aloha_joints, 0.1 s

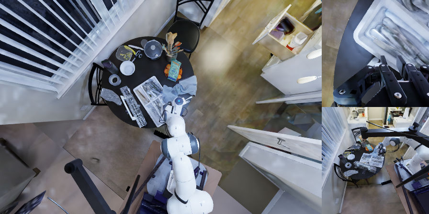R joints 37 77 -8 -86 24 156 8, 519 267 72, -8 -4 -100, -9 100 -3, 25. Camera 390 368 1441, 5 2 -100, 44 -90 0
[0.652, 1.337, -0.148, -1.493, 0.415, 2.725, 0.143, 0.28]

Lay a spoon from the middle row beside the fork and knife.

[0.692, 1.254, -0.106, -1.674, 0.256, 2.875, -0.081, 0.28]
